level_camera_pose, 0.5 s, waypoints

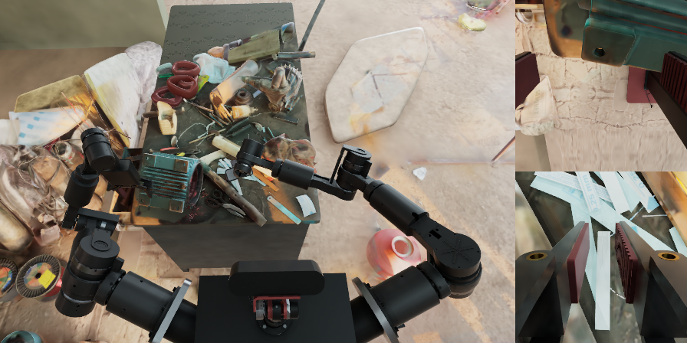R -113 1174 671, -15 89 44, 95 0 32, 21. L -449 1033 510, -1 100 1, 100 1 2, 86. Camera 1213, -1 86 51, 100 2 0
R472793418485589544595500532021 L388758377499600501600501502086

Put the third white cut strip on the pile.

R472796417486589544595500530022
